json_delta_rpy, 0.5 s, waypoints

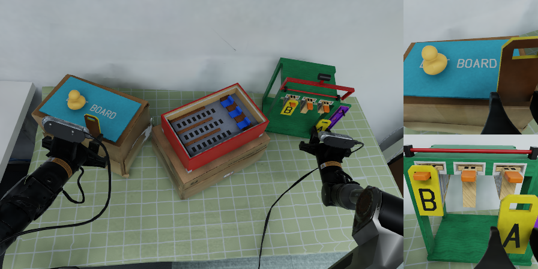R 444 -422 160, 97 -12 -21, -12 -99 0, 33. L 339 218 250, 85 -17 -50, -27 -96 -12, 34. Camera 5 2 849, 51 -7 -86, 1 -100 9

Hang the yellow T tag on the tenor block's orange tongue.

{"right": {"position": {"x": 15.7, "y": -2.8, "z": 13.5}, "rotation": {"roll": -0.1, "pitch": -2.1, "yaw": -0.4}, "grip": 0.26}, "left": {"position": {"x": -0.7, "y": -14.9, "z": 12.6}, "rotation": {"roll": 1.2, "pitch": -3.8, "yaw": -4.4}, "grip": 0.26}}
